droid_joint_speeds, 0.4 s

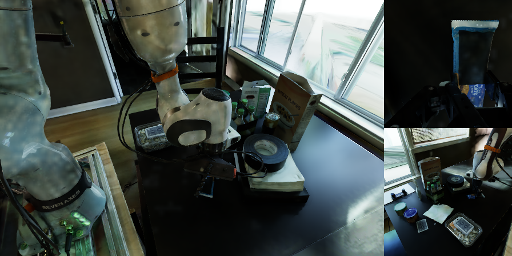R joints -12 21 -2 -151 0 171 -57, 400 -95 52, -1 0 -100, -71 70 0, 40. Camera 152 -407 626, 38 66 -65, 86 -51 -1

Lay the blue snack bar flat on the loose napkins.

[0.27, 0.04, 0.00, 0.11, 0.02, -0.06, 0.39, 0.68]
